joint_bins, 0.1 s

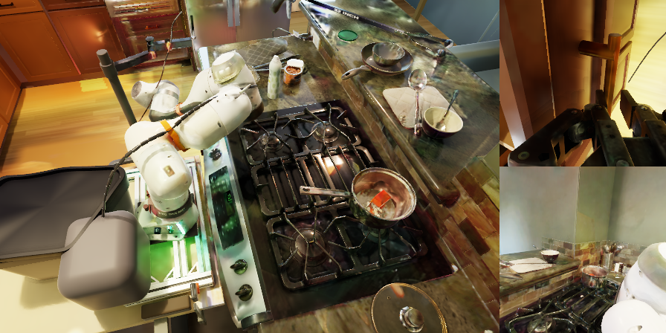R joints 24 76 65 -128 -120 98 63, 62 532 72, 46 23 -86, -88 -2 -48, 21. Camera 144 -530 1105, 12 58 -80, 98 -20 0

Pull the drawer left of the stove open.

127 127 129 127 127 129 127 59
